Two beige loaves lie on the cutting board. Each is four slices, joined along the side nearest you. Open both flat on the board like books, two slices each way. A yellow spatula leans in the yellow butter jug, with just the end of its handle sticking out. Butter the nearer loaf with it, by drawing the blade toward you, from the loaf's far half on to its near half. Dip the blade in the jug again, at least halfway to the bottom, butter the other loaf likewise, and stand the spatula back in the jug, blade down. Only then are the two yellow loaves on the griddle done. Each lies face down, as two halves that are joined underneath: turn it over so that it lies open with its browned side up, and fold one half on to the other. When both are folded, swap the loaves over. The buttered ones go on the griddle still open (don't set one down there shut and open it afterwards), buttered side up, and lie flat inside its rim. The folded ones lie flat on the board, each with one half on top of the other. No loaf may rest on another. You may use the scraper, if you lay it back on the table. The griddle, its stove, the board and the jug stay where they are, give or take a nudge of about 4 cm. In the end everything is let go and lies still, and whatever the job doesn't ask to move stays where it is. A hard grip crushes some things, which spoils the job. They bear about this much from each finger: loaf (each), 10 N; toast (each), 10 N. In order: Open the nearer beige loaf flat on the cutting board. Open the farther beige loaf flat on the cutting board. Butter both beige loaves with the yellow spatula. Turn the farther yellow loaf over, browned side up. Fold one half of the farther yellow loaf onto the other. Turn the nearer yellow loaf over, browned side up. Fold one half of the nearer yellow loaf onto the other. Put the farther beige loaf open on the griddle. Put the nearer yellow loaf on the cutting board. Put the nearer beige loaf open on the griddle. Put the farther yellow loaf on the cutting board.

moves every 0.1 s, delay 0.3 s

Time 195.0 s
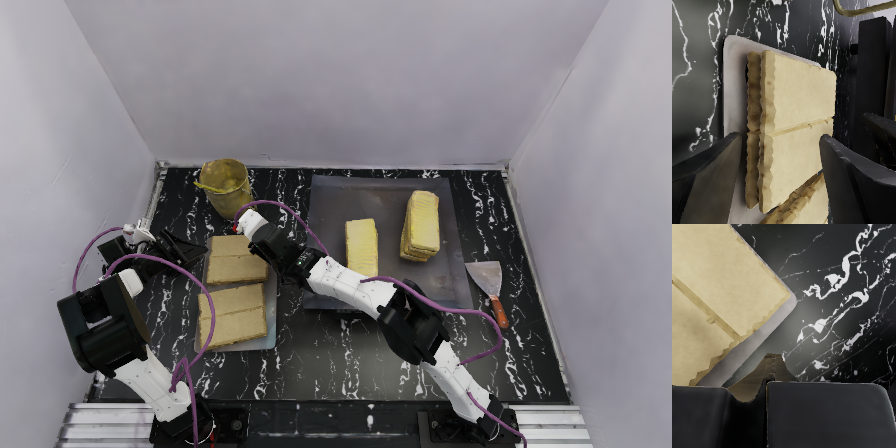C558 R464727379457556571565465567000 L416732376553539575554416506058

R500507499
R499503500
hold
hold
R500498500
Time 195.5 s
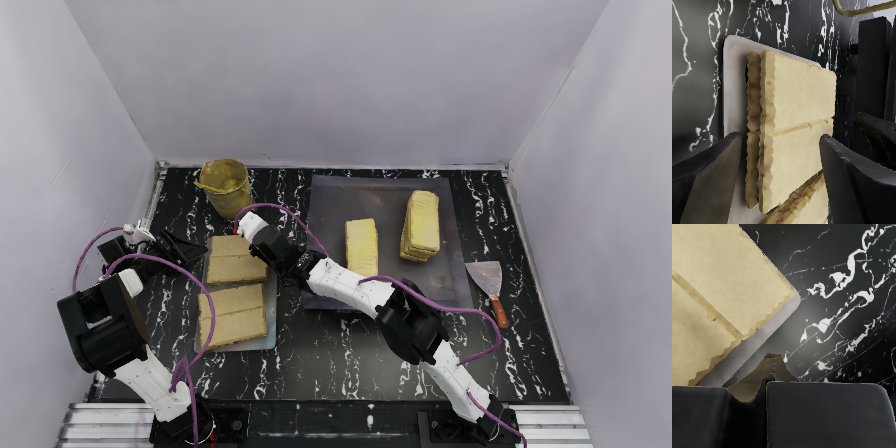C558 R464730378457557570564465568000 L416732376553539575554416506058

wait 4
R500503500 L499508500
R500507500 L498516500500501498500
R501518500 L497521500500502497500
R502528501 L498522499501502497500
R500533501 L498513499502502498500
R498534502 L498504500504503499500
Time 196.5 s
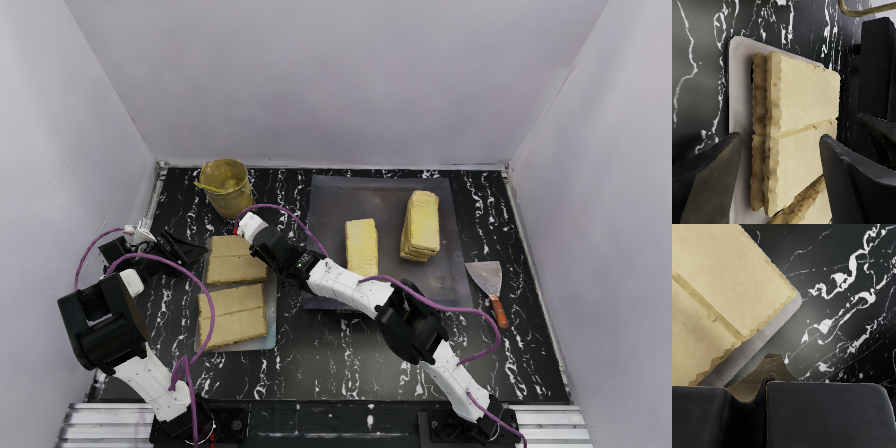C558 R464730378456557570564465568000 L416736376553540575553415507058

R493525502 L499504500
R489515501 L499504499
R484505500 L499504499
R478497500 L499505499
R475492500502501503500 L499505499
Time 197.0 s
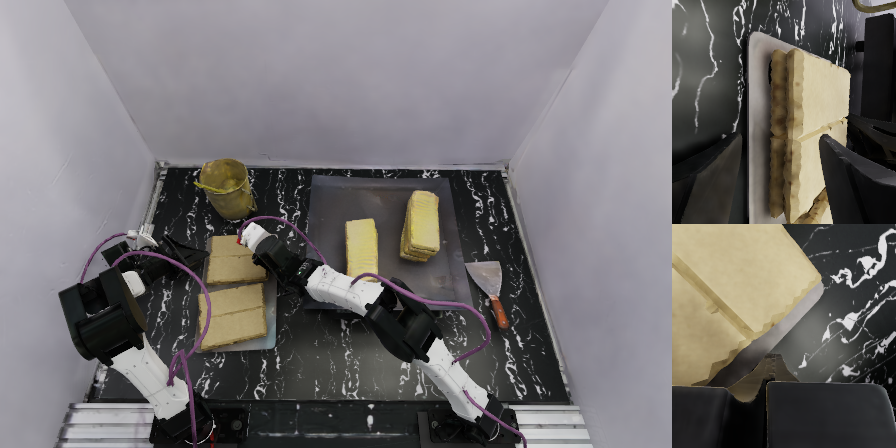C558 R465742378458558569563464569000 L416739376556537574550414505057

R475495497 L499505499
R481499493 L499504499
R483500491 L499504499
R484500490 L499504499
R483500490 L499504499
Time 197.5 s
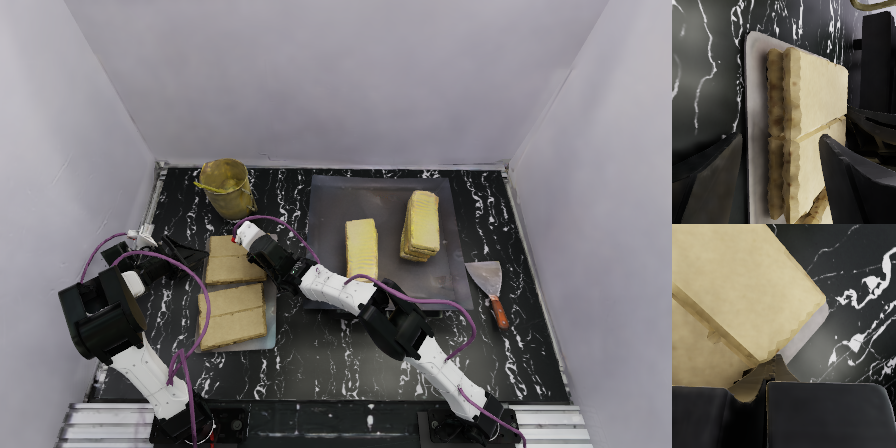C558 R459743381457556571564464567000 L416739376557535574550413503057

R483500490 L499504499
R483501489 L499503499
R483501489 L500503499
R486501489 L500503499
R489501489 L500503499
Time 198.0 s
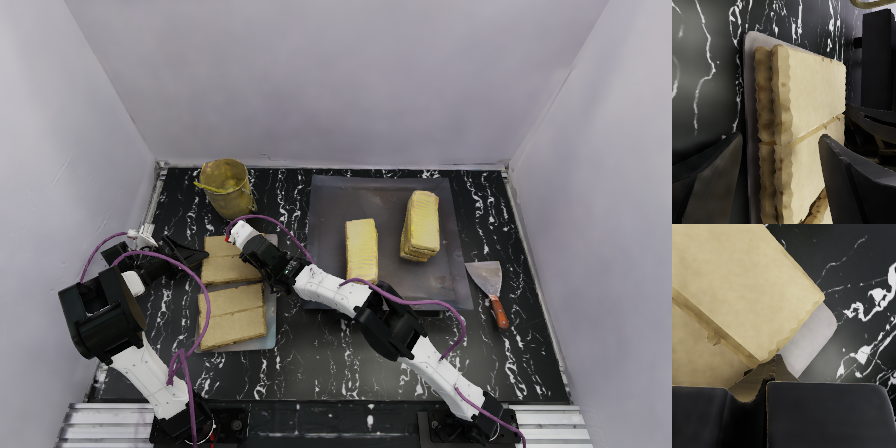C558 R456743382458556572565463567000 L416739376557535574550414502057

R492501489 L500503499
R492501489 L500503499
R492501489 L500503499
R492501489 L500503499
R493501489 L500503499
